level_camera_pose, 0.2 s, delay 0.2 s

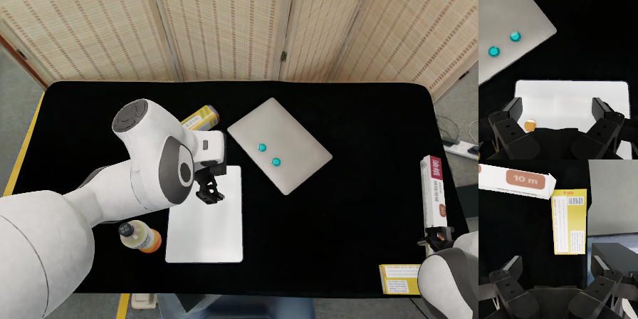R 416 697 51, 1 100 1, -4 1 -100, 85. L -61 682 253, 36 93 1, 3 0 -100, 85. Camera 852, -2 91 41, 100 2 0
R604674263501600501496501400085 L485670313536593501503500400085

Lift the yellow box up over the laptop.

R614690257501600500499500400085
